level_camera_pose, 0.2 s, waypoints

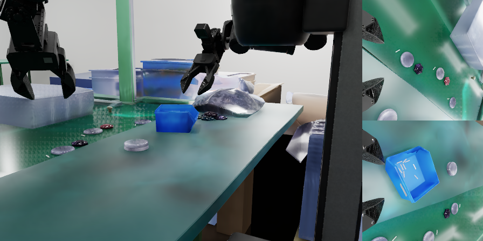R 36 156 1147, -41 69 -59, -83 -2 56, 58. L -286 106 709, -15 71 69, 98 0 21, 60. Camera 257, 0 22 98, 100 0 0
R509539537459569441417498556058 L429526427485571569598500521060

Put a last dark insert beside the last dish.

R515538540463574444416498554060
